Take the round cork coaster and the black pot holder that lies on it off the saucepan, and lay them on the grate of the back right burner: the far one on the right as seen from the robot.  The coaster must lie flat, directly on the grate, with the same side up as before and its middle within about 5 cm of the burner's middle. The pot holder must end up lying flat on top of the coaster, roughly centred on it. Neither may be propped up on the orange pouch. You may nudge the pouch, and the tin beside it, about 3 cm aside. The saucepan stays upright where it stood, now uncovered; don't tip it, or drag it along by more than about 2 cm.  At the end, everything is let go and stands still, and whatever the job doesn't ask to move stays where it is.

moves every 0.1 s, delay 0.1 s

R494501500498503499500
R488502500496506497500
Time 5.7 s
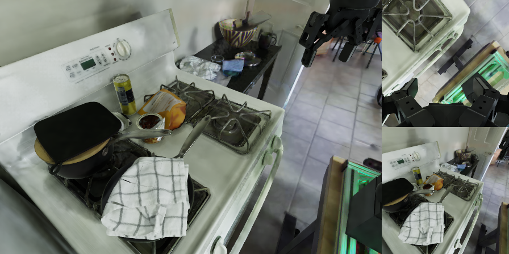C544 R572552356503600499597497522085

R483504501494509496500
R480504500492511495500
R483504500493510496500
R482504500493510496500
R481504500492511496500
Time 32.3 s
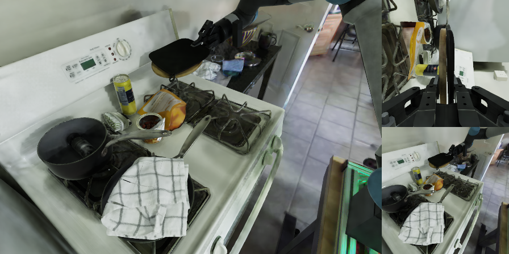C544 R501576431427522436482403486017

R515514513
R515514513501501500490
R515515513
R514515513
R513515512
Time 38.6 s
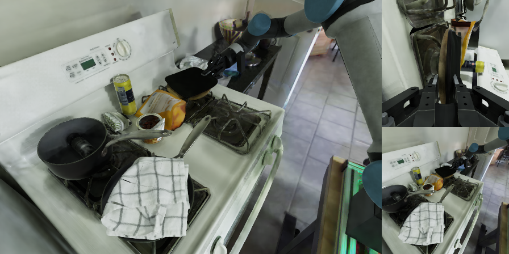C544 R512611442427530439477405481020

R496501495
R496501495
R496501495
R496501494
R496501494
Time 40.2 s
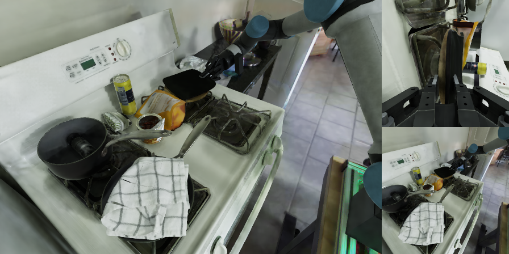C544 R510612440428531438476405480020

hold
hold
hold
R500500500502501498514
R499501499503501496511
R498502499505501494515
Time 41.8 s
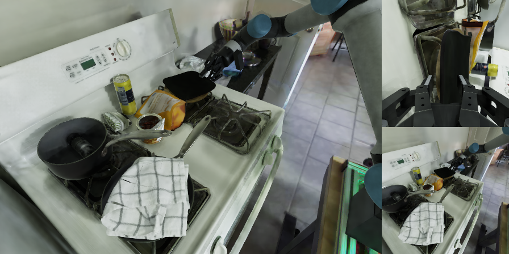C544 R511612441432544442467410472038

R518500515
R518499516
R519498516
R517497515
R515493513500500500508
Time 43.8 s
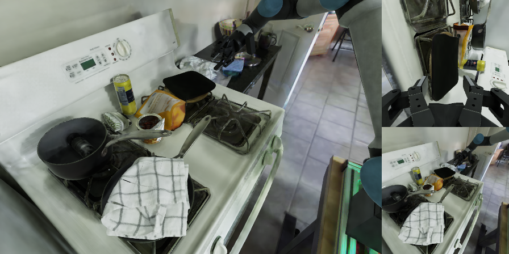C544 R522599450432544441466410472055

hold
hold
hold
hold
hold
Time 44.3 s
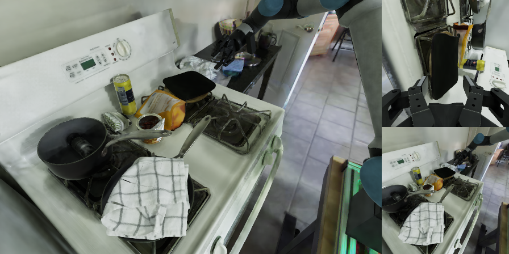C544 R522599450432544442466410472055

hold
hold
hold
hold
hold
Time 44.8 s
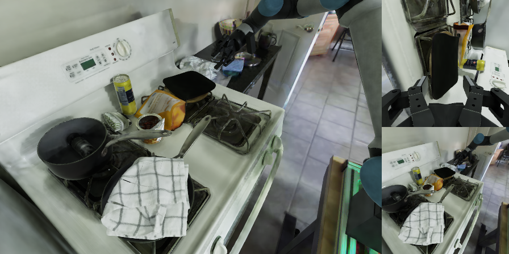C544 R522599450432544442466410472055

hold
hold
hold
hold
hold
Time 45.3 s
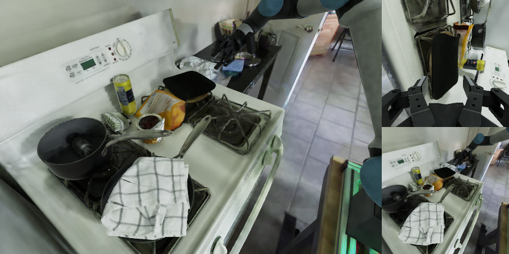C544 R522599450432544442466410472055

done
